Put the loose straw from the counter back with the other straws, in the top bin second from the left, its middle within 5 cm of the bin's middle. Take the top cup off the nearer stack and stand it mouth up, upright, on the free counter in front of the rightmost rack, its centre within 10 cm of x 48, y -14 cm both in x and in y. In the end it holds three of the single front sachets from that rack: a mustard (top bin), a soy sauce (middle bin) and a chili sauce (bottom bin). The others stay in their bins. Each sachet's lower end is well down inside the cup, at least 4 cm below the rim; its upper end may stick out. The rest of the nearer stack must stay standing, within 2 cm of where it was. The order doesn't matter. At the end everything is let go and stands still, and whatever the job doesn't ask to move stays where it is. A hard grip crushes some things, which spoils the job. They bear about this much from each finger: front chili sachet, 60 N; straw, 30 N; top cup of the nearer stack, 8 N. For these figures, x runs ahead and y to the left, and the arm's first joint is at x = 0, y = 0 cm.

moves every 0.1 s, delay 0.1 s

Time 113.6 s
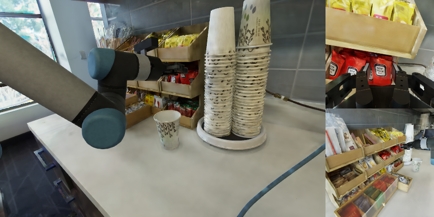C522 R515528397574518565567480429039

R494497492515500486500
R494497492514500487500
R496498494509500491500
R496496494506500494500
R494493493504500496500
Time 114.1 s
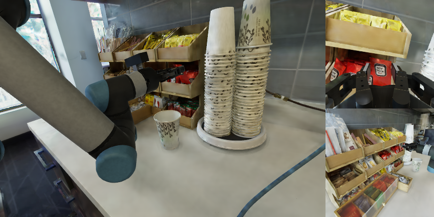C522 R512525394575492566564481425039

R495494493504500497500
R495495493
R495493493500500501500
R495494494
R497496496499501501500
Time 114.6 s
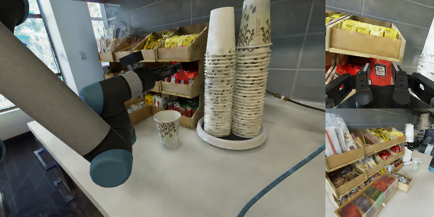C522 R509522391575489566564483425039

R498499497
R499499497498500501500
R499499498
R499499498
R498499498499500501500
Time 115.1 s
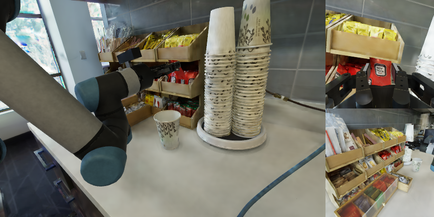C522 R509521390575491566564482425039

R498499498
R498498498
R499499498499501501500
R499499497
R499499497
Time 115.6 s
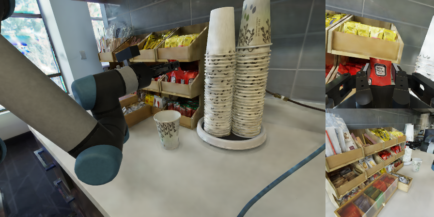C522 R508521389575494565564482425039

R498499498499500501500
R498499499
hold
hold
hold
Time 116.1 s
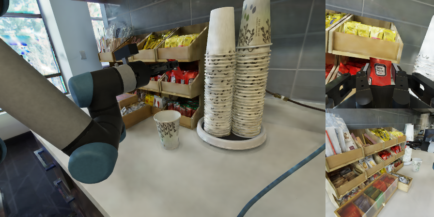C522 R507521389576495565564482425039

hold
R501500498500500501500
R503501493498501504500
R504503487497503509500
R504505481496505513500
R502508477495506516500
R499512473494507518500
R494516471493507519500
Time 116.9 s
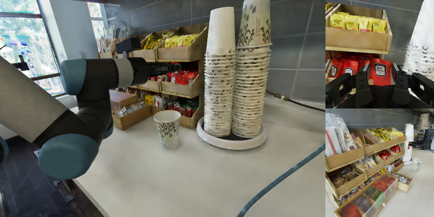C522 R508524379579519558561491421039

R490519471494507519500
R486520473494506517500
R485520477495505515500
R486517482496504512500
R491511489498502508500
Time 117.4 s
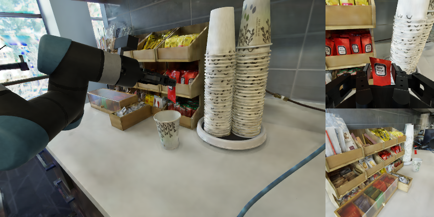C522 R502532369576541550555499417039

R496505495499501504500
R499501498
hold
hold
hold
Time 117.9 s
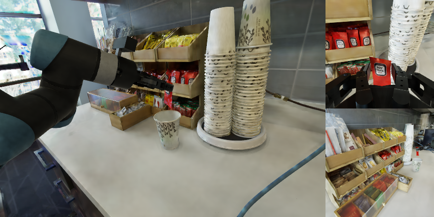C522 R501533368575544549555500416039

hold
R502523501499500501500
R503564501497500505500
R501580502496500506500
R499552501497500504500
R498516501
hold
